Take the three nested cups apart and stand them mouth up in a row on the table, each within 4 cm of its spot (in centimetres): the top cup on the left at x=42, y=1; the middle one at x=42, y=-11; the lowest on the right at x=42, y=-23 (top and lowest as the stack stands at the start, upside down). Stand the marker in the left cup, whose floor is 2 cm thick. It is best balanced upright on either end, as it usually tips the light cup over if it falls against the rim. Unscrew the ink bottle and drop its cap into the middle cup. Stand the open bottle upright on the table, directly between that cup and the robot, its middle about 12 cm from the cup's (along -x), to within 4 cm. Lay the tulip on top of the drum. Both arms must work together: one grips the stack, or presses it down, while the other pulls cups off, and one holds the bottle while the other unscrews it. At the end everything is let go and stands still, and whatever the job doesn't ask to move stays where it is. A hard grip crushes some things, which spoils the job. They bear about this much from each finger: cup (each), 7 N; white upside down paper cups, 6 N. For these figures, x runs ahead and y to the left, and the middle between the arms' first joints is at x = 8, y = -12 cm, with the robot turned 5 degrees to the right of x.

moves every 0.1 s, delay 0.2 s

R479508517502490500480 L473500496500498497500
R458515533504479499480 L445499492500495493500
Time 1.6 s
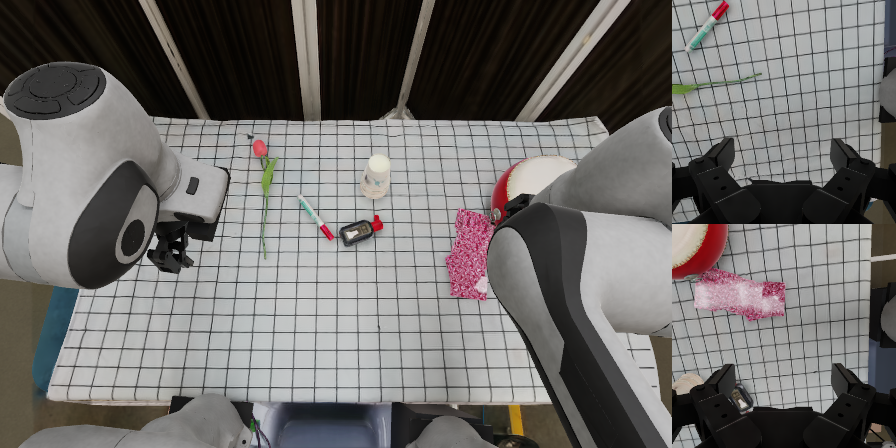C570 R568640286497600499489499401085e558555170 L445640296497600498485498401085e433555179

R438524548505470499481 L419499489500493490500
R426532555504466499495 L405499484500493489500
R423536559503465498500 L407499480500493489500
R425537562502464498500 L415499480500494490500
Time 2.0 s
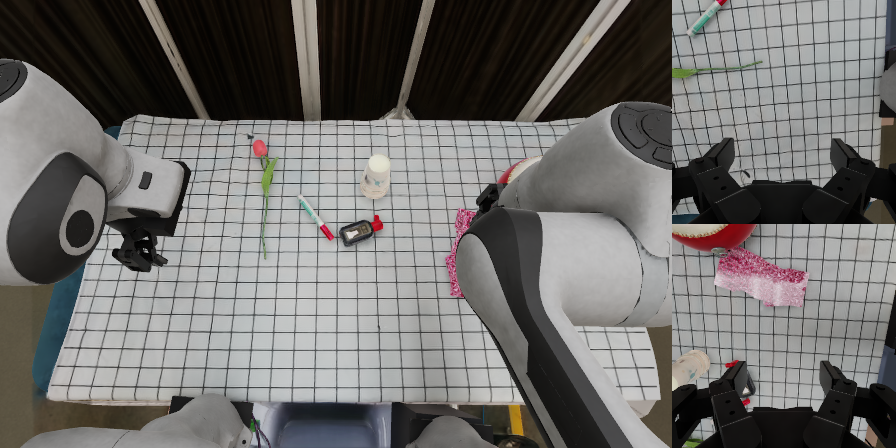C570 R555643296499600508513508401065e560553176 L427640296505600499492499400085e433556178

R426535564502464498500 L431498484500496492500
R427535565502464498500 L444497488499497494500
R427534565503465498500 L462499493498499497500
R427534565503465497500 L475501496496500498500
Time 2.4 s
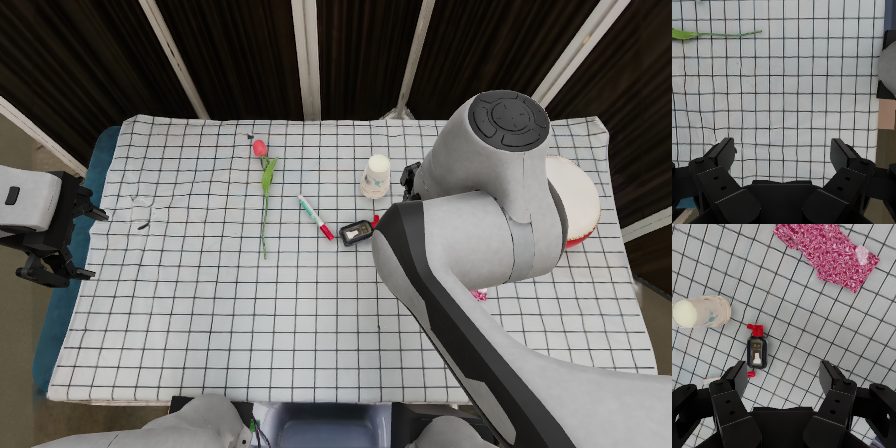C570 R536650310498599512544512411065e560548192 L405640291515599502499503400085e432557177

R428535565504464496500 L486503498495501500500
R428535565505464496500 L491504499495502500500
R427535566505464496500 L493505499496502501500
R427536566505464496500 L494504499496502501500
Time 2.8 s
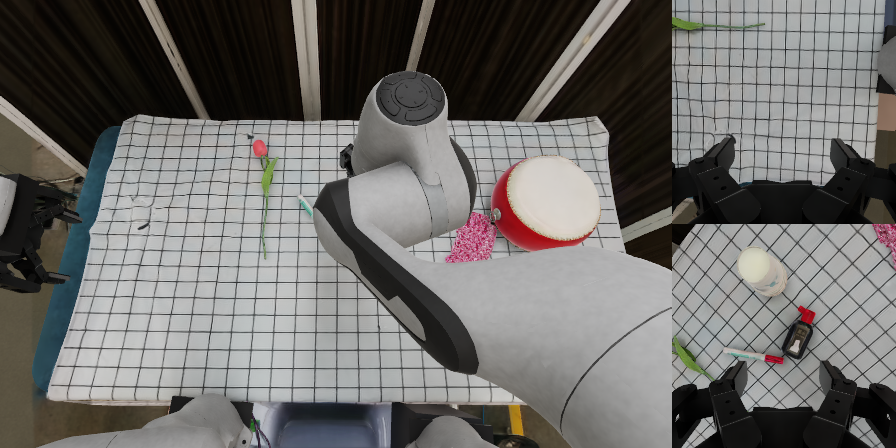C570 R514657326495598517573515433065e555548214 L398639290518598504501504400085e432557177

R426535566506464496500 L494504498496502500500
R425536567507464496500 L495503498496502500500
R424536567507465496500 L495503499497502500500
R424536567507465496500 L495502499
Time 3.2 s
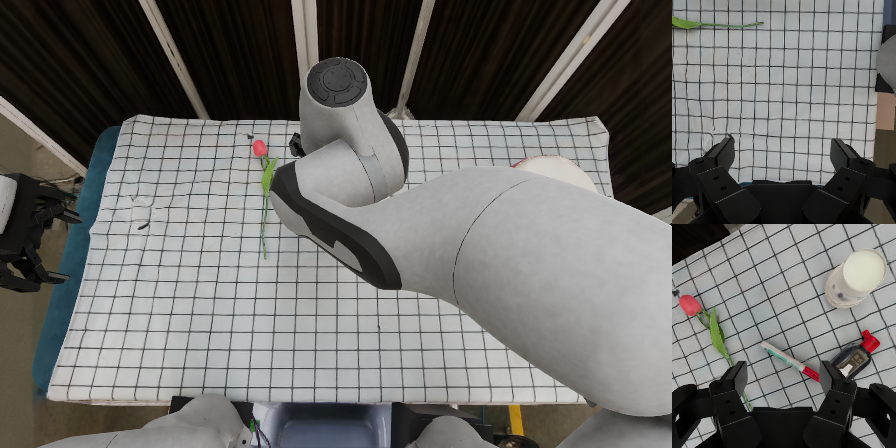C570 R491666345491597522594515469065e547556237 L398639290518598502500502400085e432556179

R424536567507465496500 L496502499
R424535567508465497500 L498500499
R432533562507469497500
R439530556507473498500
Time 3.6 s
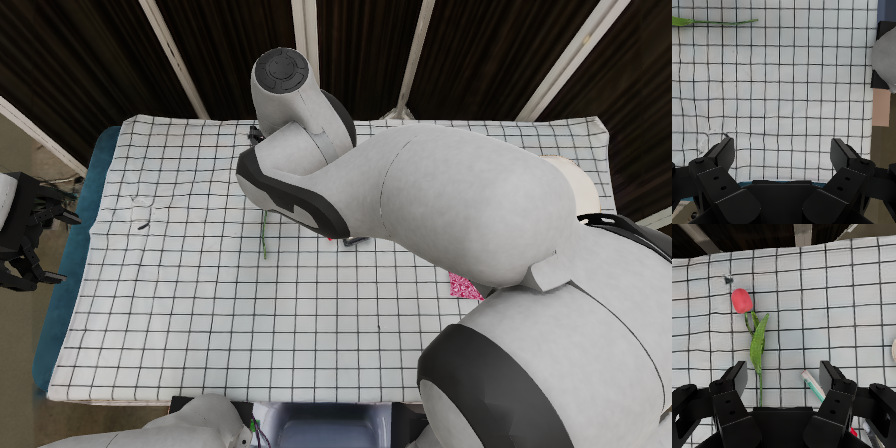C570 R470674361487596525599512506065e539569255 L397640290518598500499500400085e431555181

R454524544505480498500
R466518534504486498500
R480512522502491498500 L502500499
R488507514501495499500 L502500499
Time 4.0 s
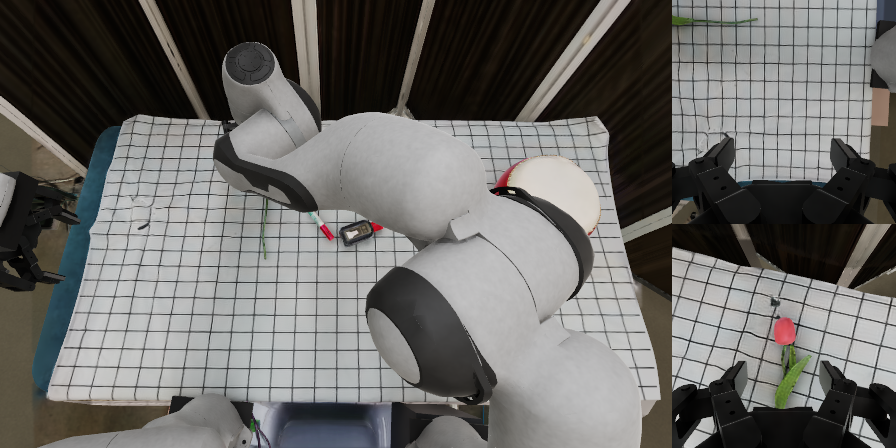C570 R455680374482594528595510529065e533583266 L396640290518598499499500400085e431555181

R494505508500497499500 L502500499
R496504505 L502500499
R497505503 L502500499
R497506502 L502500499
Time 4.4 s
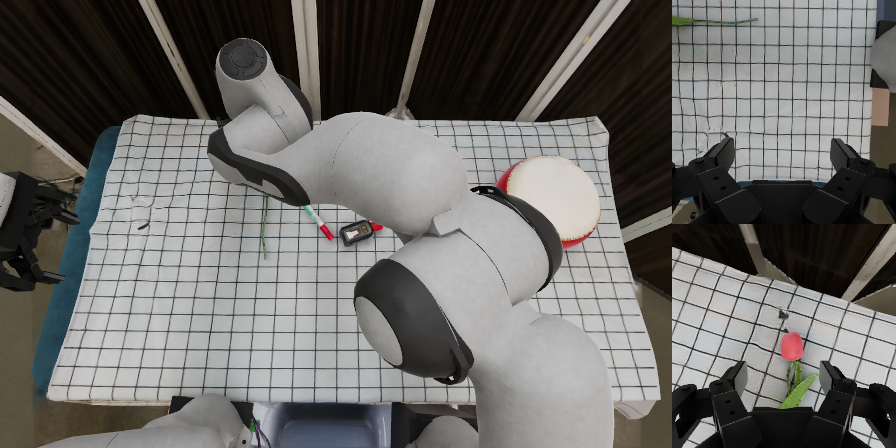C570 R453681376481594528594509532065e532588268 L396640290518598499499500400085e431555181

R497506502 L502500499
R498505502 L502500499
R500503502 L502500499
R501501502 L502500499
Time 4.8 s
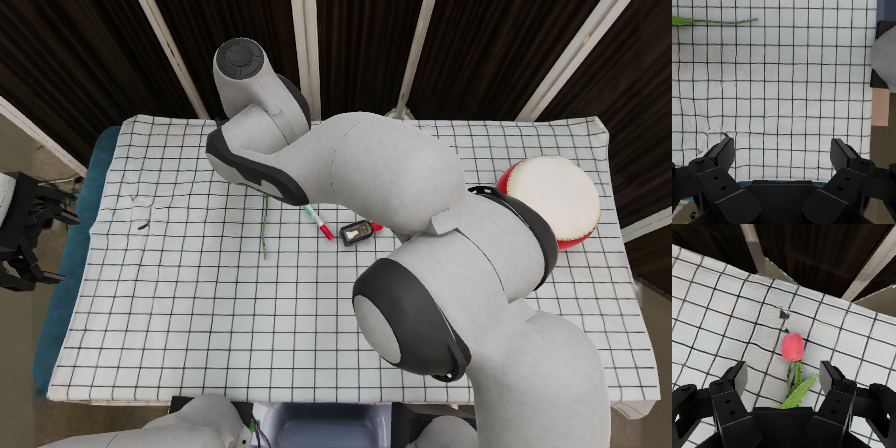C570 R452682376482594528594508533065e531589269 L396640290518598499499500400085e431555181

hold
R501498500
R501498499
hold
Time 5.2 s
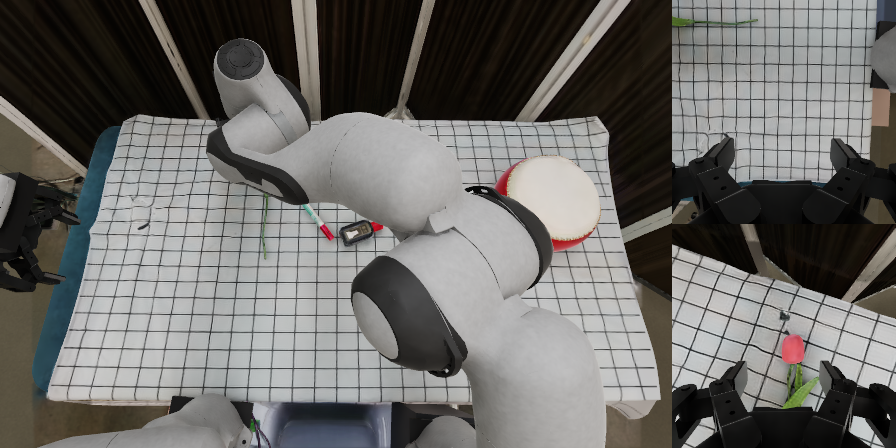C570 R452682377482594528594508534065e531590269 L397640289518598500499500400085e431555180

hold
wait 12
R501515503500497498500
R501531507501493497500
R500545512501490497500
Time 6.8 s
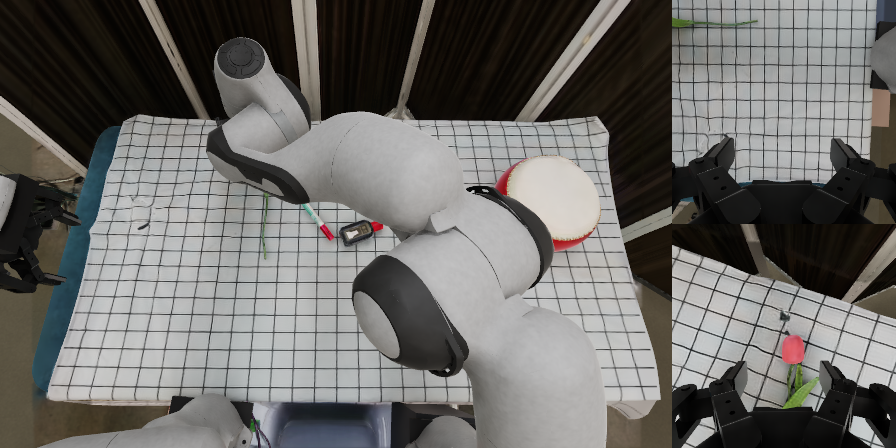C570 R452683377482594527594508534065e531591270 L397640289518598500499500400085e431555180

R498555517502489497500
R496557520502491499500
R494554522503494500500
R493546520503497501500
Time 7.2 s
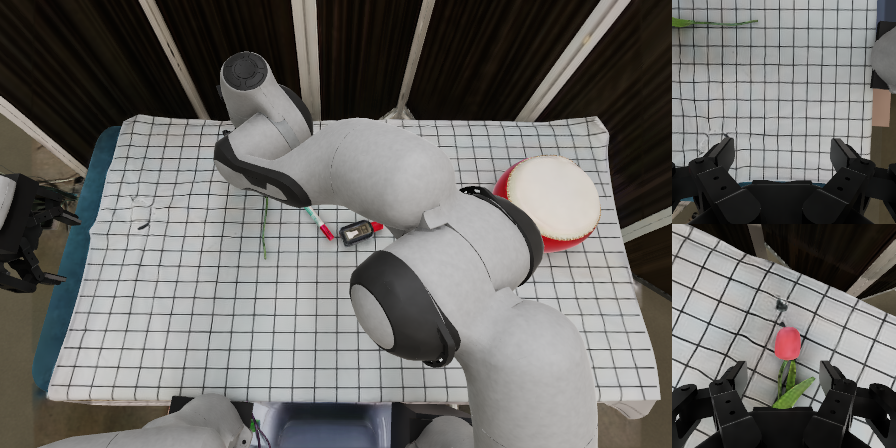C570 R453695377484596525590504544065e531596272 L397640289518598500499501400085e431555180

R493538518503498501500
R492527515503499501500
R492519514503500501500
R492511513504500501500
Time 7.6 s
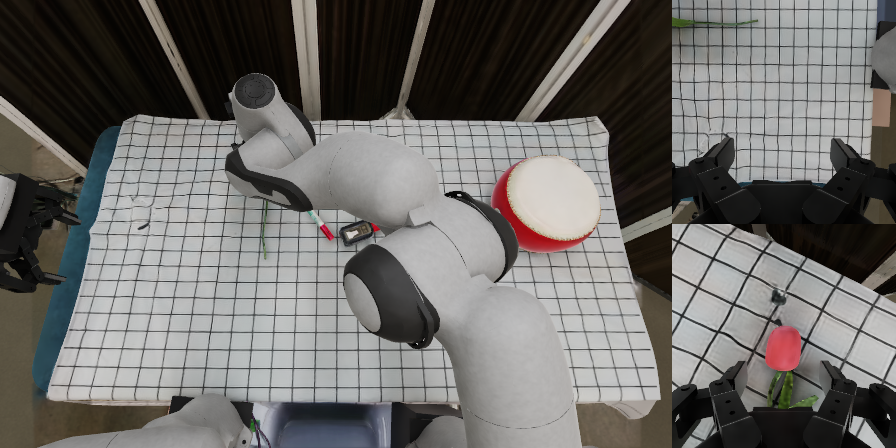C570 R454707379484596524588504547065e530604275 L397640289518598500499501400085e431555180

R492507512504500501500
R492504511503500501500
R492504510503500501500
R493504510503500501500
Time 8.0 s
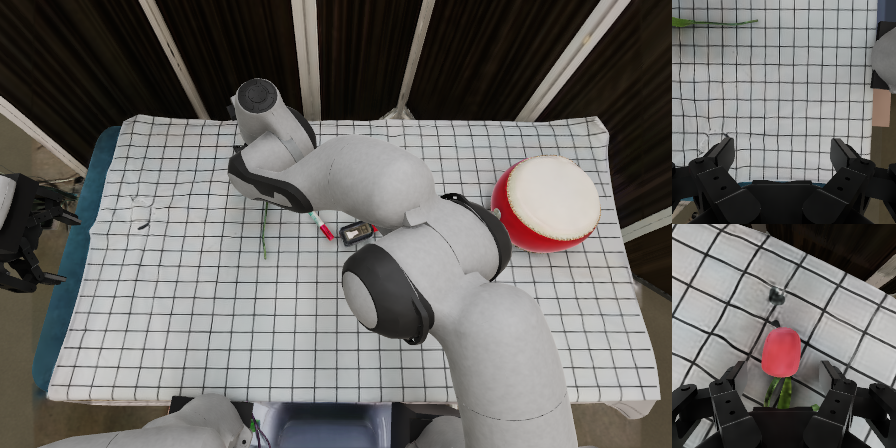C570 R453709379483596524588504547065e529607276 L397640289518598500499500400085e431555180

R493505509
R495504508
R497502505
R499499503
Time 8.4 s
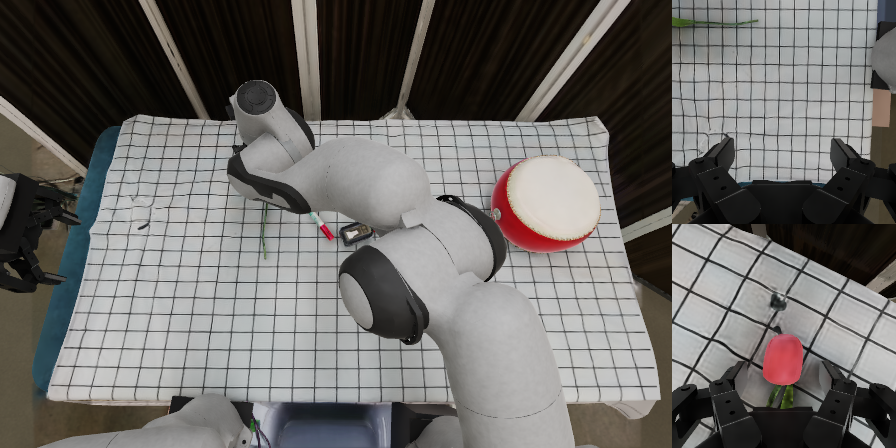C570 R452710381483595526588503547065e528608276 L397640289518598500499500400085e431555180

R500497501
R501497500
R501498499
R501499498
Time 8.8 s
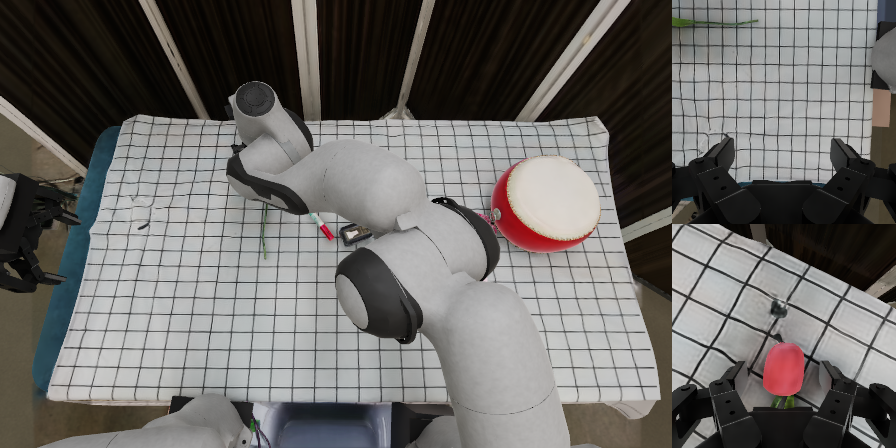C570 R451710382482595527588503547065e528610276 L397640289518598500499500400085e431555180

R502499497
R502499497
R502499497
R502499497
R502499497
R502499497
R502499497
R502499497
R502499497
R502499497
R501499498
R501498498
R501498499
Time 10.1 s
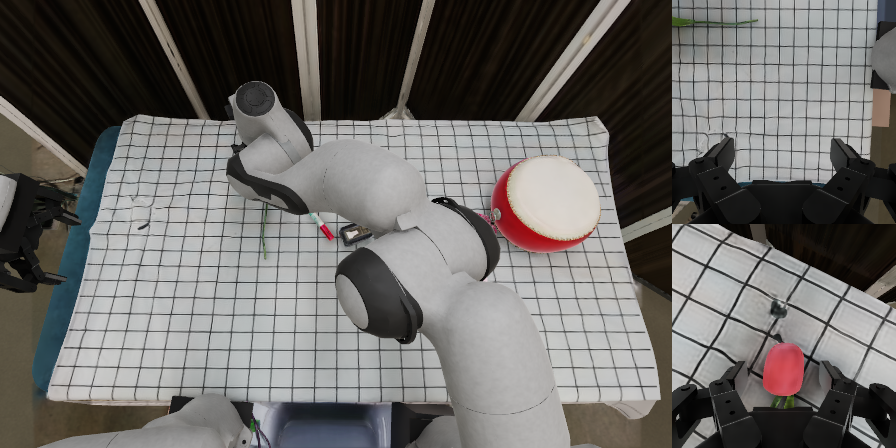C570 R451711382483595527588503547065e528610276 L397640289518598500499500400085e431555180

hold
hold
hold
hold
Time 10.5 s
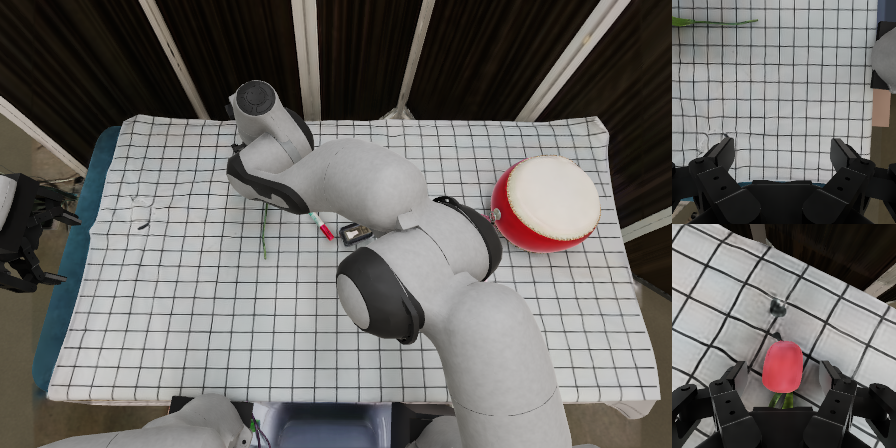C570 R452710382482595527588503547065e528609276 L397640289518598500499500400085e431555180

hold
R499500500500500500463
R499500500500500500463
R499500500500500500464
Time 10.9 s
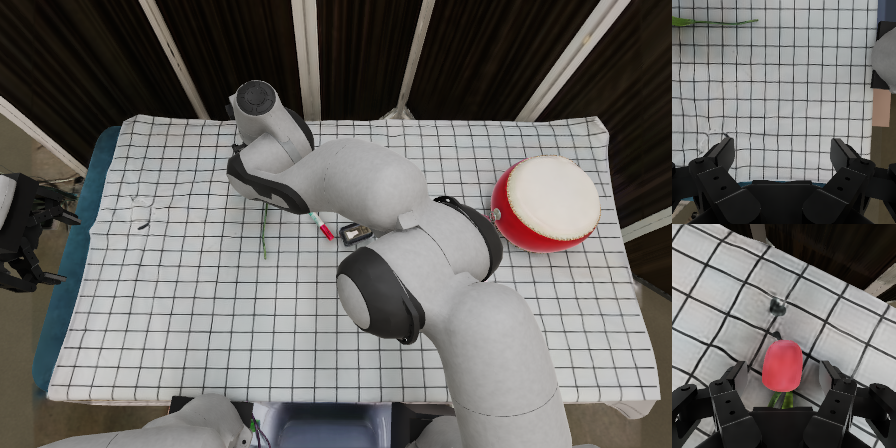C570 R452710382483595527588503547064e528609276 L397640290518598500499500400085e431555180

R499500500500500500479
R499500500500500500494
hold
hold
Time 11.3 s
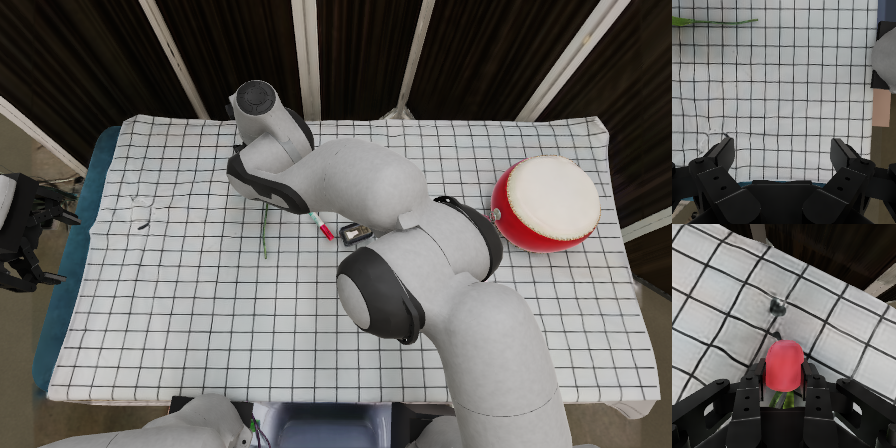C570 R452710382483595527588503547028e528609276 L397640290518598500499500400085e431555180

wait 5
R499473500
R499445500
R500418501
R502402500
R511404497
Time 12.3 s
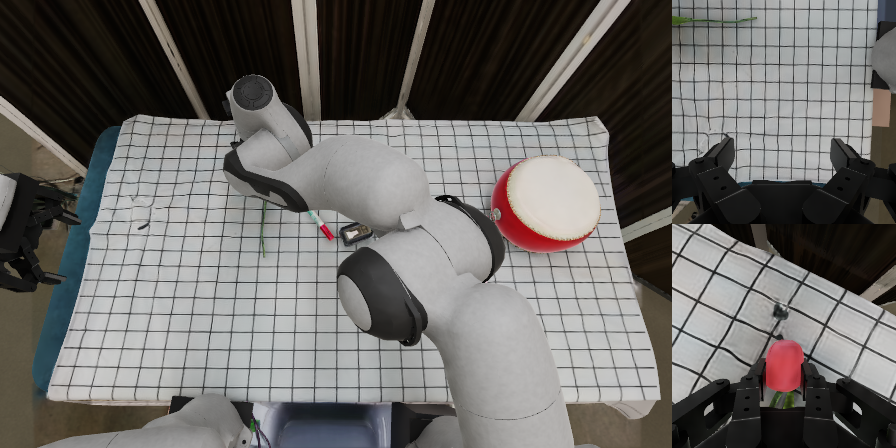C570 R451704382482595527588503547028e528606275 L397640290518598500499500400085e431555180

R519413494
R538436489499499500500
R553455487499498500500
R575477482499497500500
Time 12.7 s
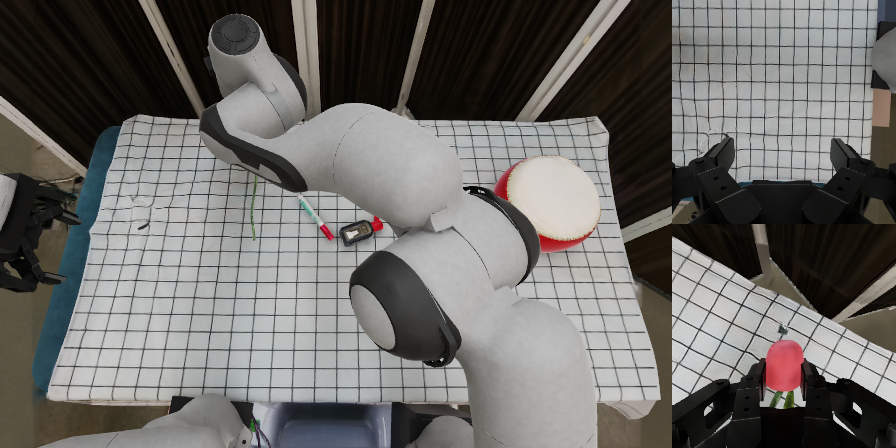C570 R452674383482595527588503547028e532592271 L397640290518598500499500400085e431555180

R591490478500496499500
R600497475500496500500
R604499472501496500500
R603498471501496500500
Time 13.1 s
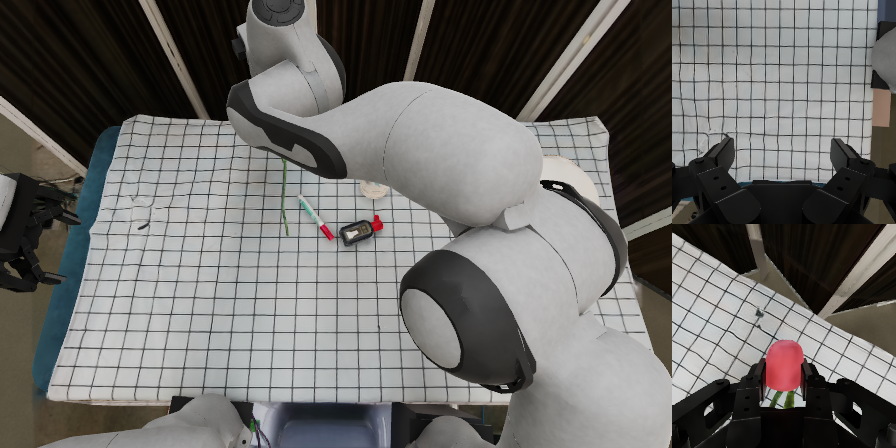C570 R475666380481595525586503551028e545577265 L397640290518598500499500400085e431555180

R601497471502497500500
R600495472502497500500
R599495473502497500500
R599494475502497500500
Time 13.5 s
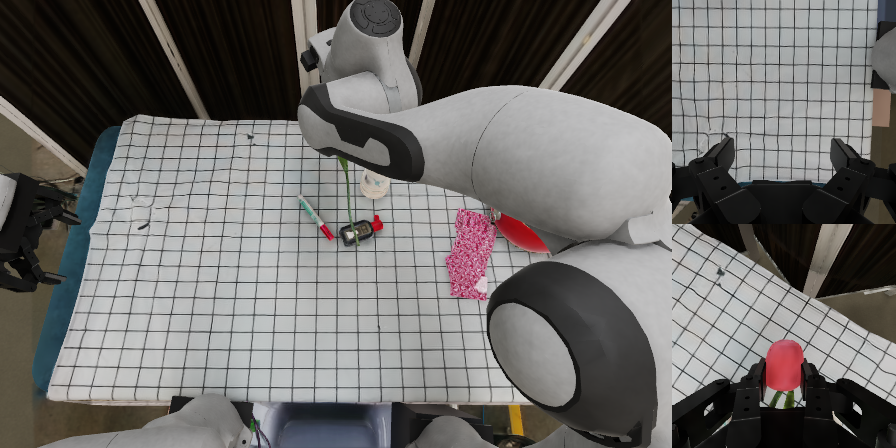C570 R502666374480595523584504554028e557567257 L397640290518598500499500400085e431555180

R598494477503497500500
R597494479503497500500
R597494480503497500500
R597494480503497499500
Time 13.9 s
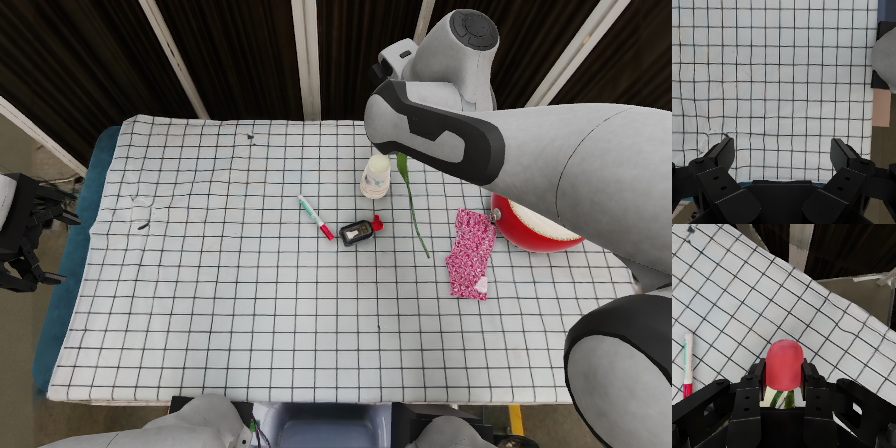C570 R535666366478595521581505559028e567559247 L397640290518598500499500400085e431555180

R597494480503497499500
R596493480502496499500
R595493481502496500500
R596492482501497500500
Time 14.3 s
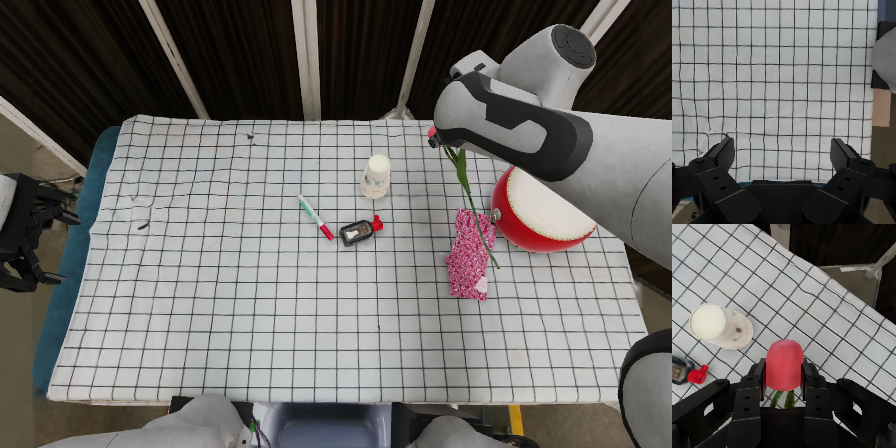C570 R565666360477595522578504563028e573557240 L397640290518598500499500400085e431555180

R597493483501497499500
R598492485501497499500
R598491488502497500500
R585498493502497501500
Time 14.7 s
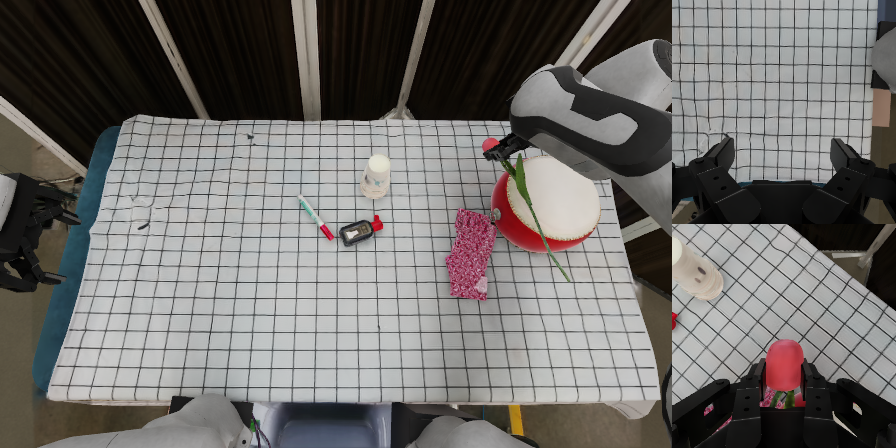C570 R590666354477595520575504566028e578556236 L397640290518598500499500400085e431555180

R572507498502498501500
R546523506
R525536512
R512536515
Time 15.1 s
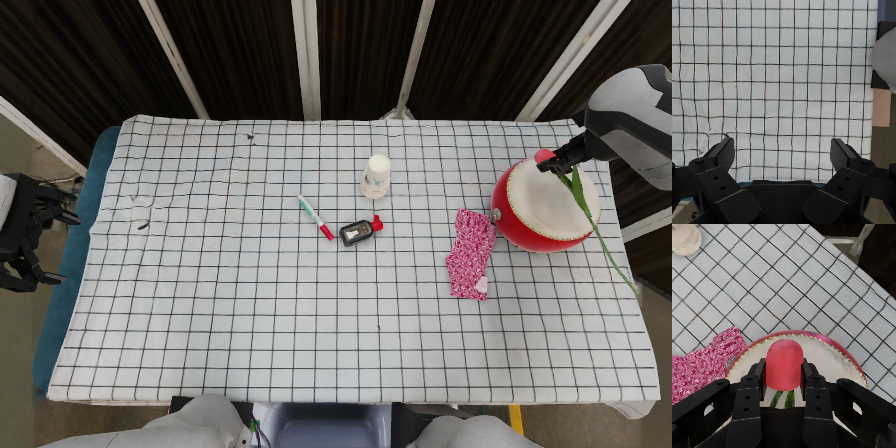C570 R614665347477595520573503568028e584557235 L397640290518598500499500400085e431555180

R508531517
R509520516
R509510515
R510504514
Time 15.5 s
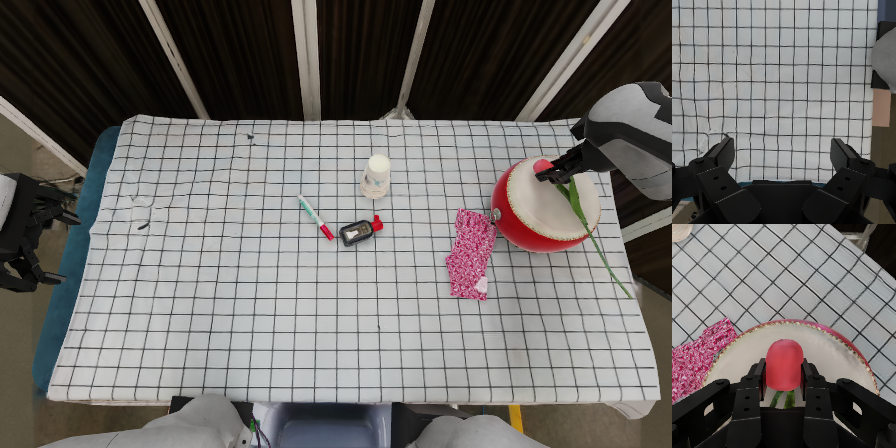C570 R616676346474595519572506569028e589560238 L397640290518598500499500400085e431555180

R510501514
R510501514
R510501514
R509502512
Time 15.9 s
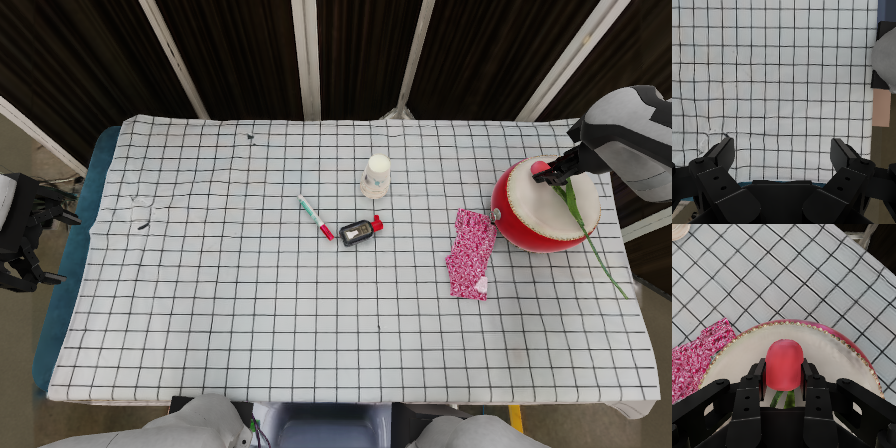C570 R616676347474595519572505569028e589561239 L397640290518598500499500400085e431555180

R508504509
R505505505
R503504502
hold
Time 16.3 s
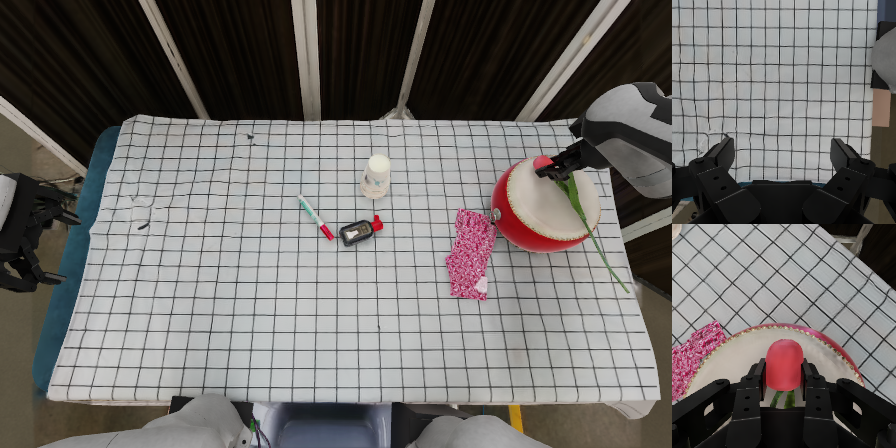C570 R618676350476595521572503569028e591562240 L397640290518598500499500400085e431555180

hold
R499497498
R499497498
R500497498
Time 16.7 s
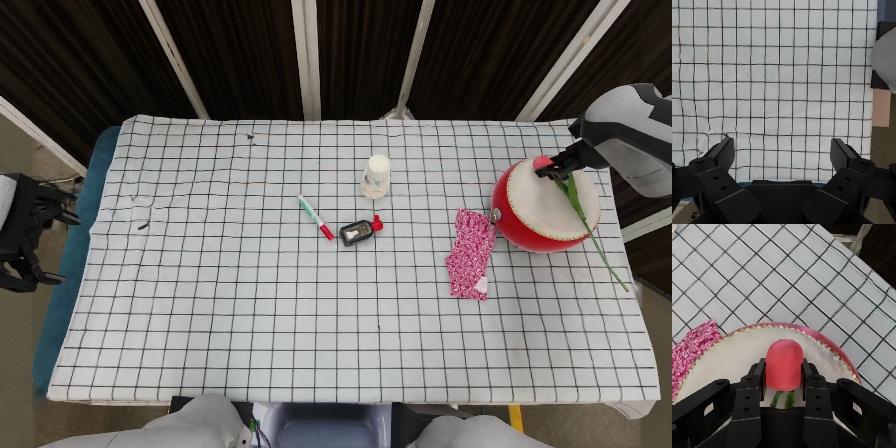C570 R619677351476595521572503569028e591563241 L397640289518598500499500400085e431555180

R500497497
R500498497
R500498497
R500498497
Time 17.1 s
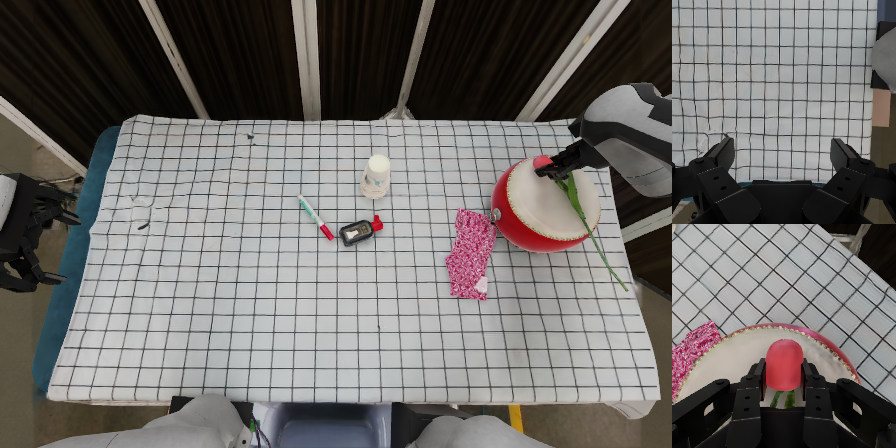C570 R619677351476595521573503568028e591562241 L397640290518598500499500400085e431555180

R499498497
R499498497
R499498497
R499498497
R499499497
R498500497
R498501496
R498501497
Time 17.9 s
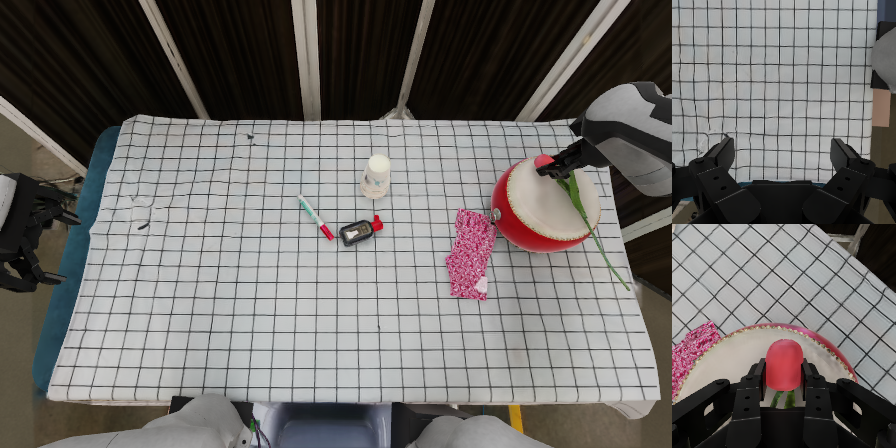C570 R619676351476595522573503568028e591562241 L397640290518598500499500400085e431555180

R499501497
hold
hold
hold
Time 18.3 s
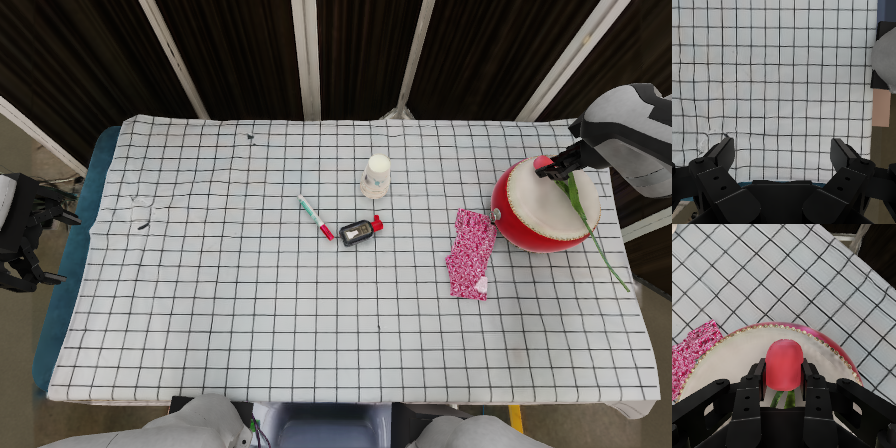C570 R619677350476595521573503568028e591562240 L397640290518598500499500400085e431555180

hold
hold
R500500501500500500527 L521510516498501497475
R500500501500500500527 L542521531497503493475
R500480501500500500540 L561530546495505489478
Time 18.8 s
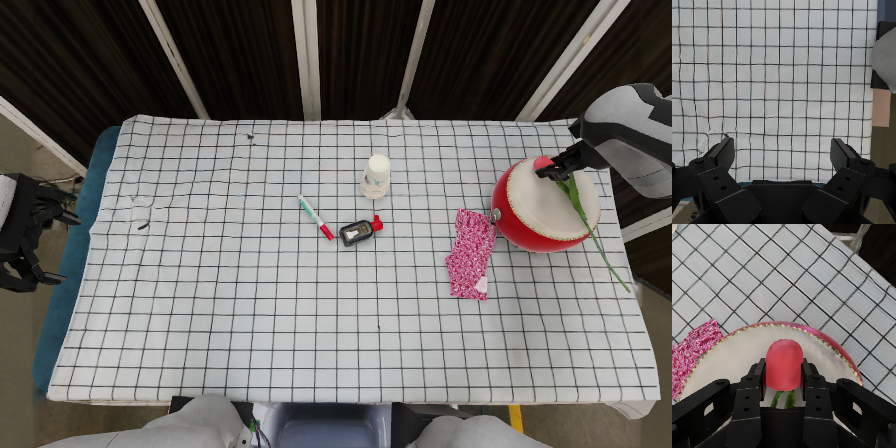C570 R619677350476595521573503568028e591562240 L397640290518598500499500400084e431555181

R500460501500500501540 L570537556495505487493
R497449501499506504532 L571540560495506487500
R495445502498512507519 L568540560495506487500
R488460502495526514507 L565539560496507486500
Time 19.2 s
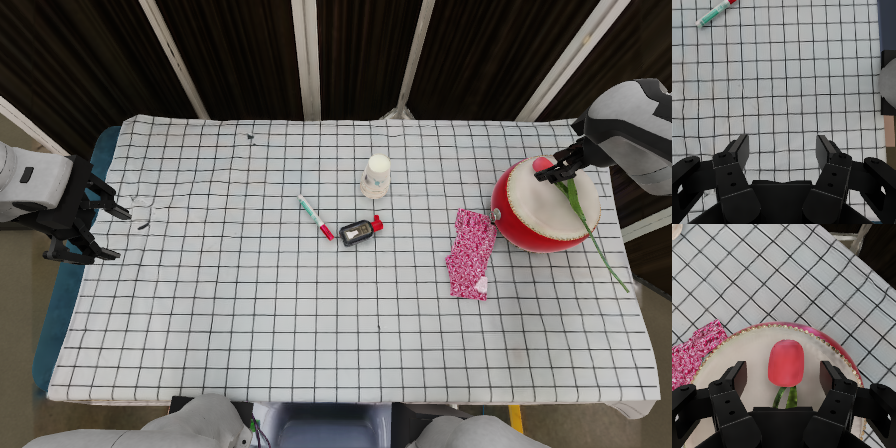C570 R618672349476595520573504568072e589561239 L414647300529596495493497400060e427551192

R481478502491537520500 L564537560497508485500
R476495502487546526500 L562537560498508485500
R473505503484551529500 L561537561499508484500
R472508503481553530500 L562538561499508484500
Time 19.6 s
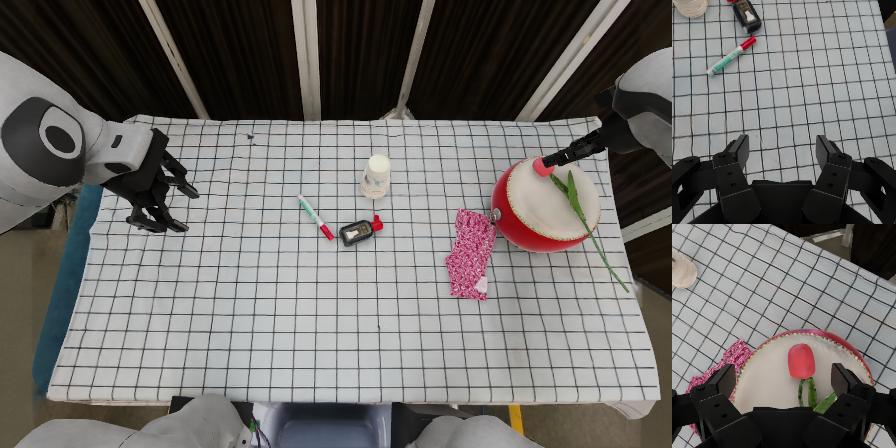C570 R614659348469593520589521540085e584557235 L439658317544589486485492402060e429549220

R470510504479554530500 L563537561499508483500
R469510505477553530500 L564536560499508481500
R469511505475552531500 L564535560499507480500
R469510505473552531500 L564535561499507479500
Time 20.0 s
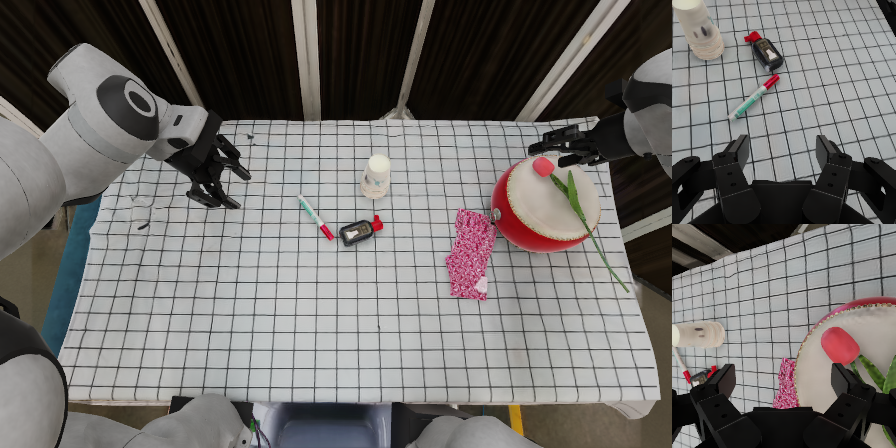C570 R606661347454586522585550481085e584557235 L460669333557580480476492403060e438554245

R470510505472551531500 L563534561499506478500
R471510505470550531500 L562533563499505477500
R471511505469549532500 L561532564499504476500
R471510505467548532500 L558531561499503476500
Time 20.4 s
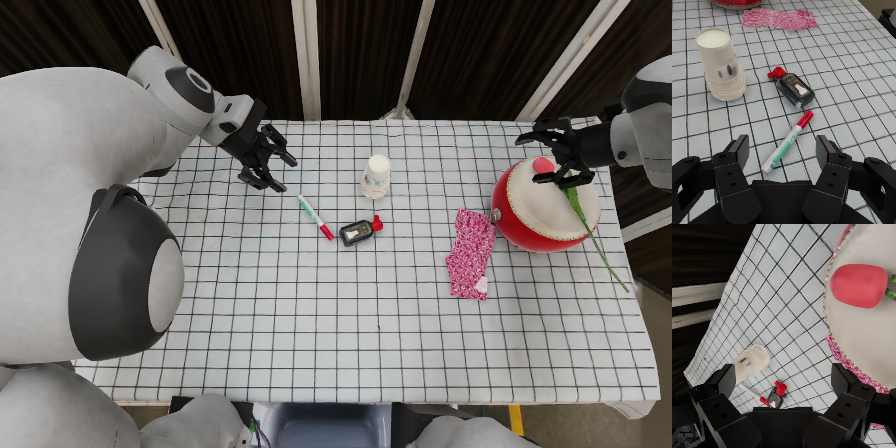C570 R598663346444579525549556434085e584557235 L479679345568569473469493405060e445565265

R471511505466547533500 L555531558499502477500
R471511505464546533500 L545532544501500482500
R471511505463545533500 L536532531502499487500
R471511505462544534500 L527529518503499491500
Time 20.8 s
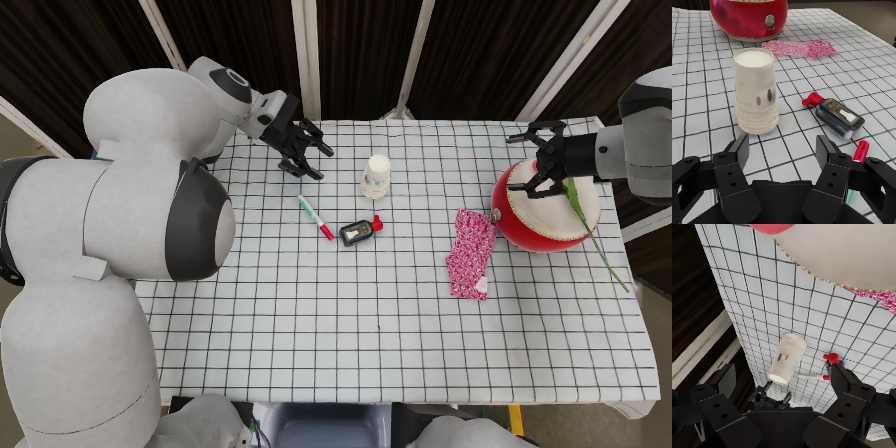C570 R588665344433568530486528405085e583557236 L500692360580551467464496407060e448586283

R471510505461543534500 L522525511503498494500
R471510504460542535500 L517518510504497496500
R472510504460541535500 L513514511505496497500
R472510504459540536500 L508507512505496498500
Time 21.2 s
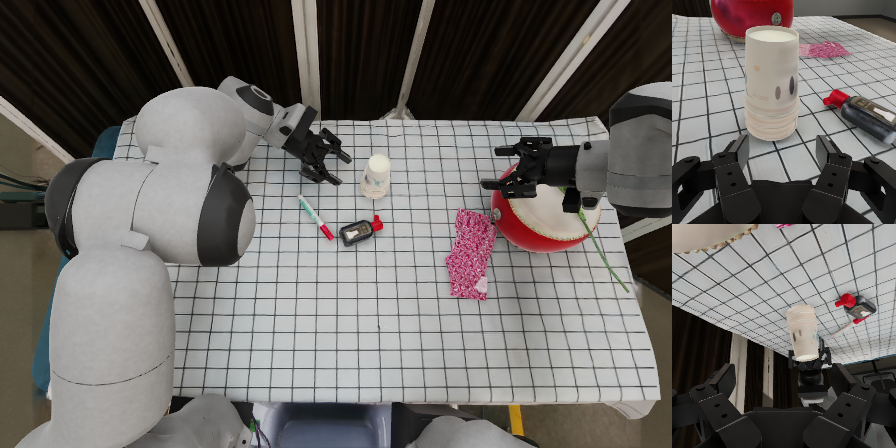C570 R578666343427558536443478421085e582557236 L509704360582546465463496407060e450598289

R472510504458539536500 L504502513505497498500
R472509503457538537500 L501497514505497498500
R472509503457537537500 L499495515505497498500
R472508503457536538500 L499495515505496498500
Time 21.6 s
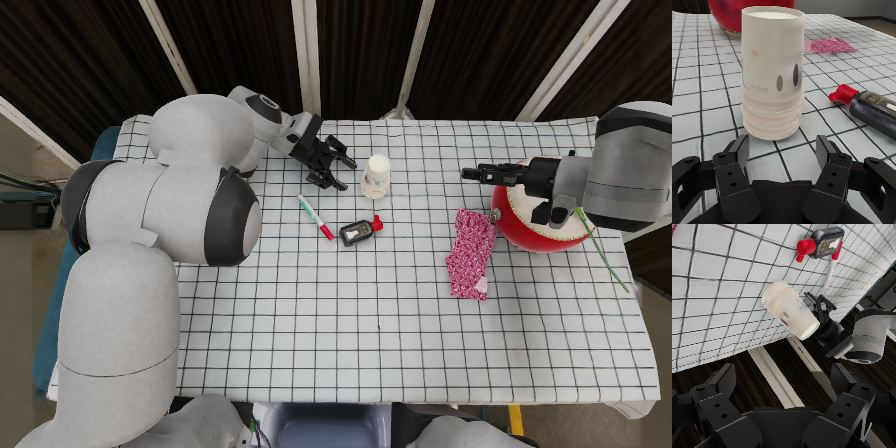C570 R569668343424549542437429468085e581557237 L512707359582545465463496407060e451601290

R473508503457535538500 L498495514505496498500
R473508503457534539500 L498495514505496498500
R472507502457533539500 L498495511504497499500
R472507502457532540500 L497495507503498499500
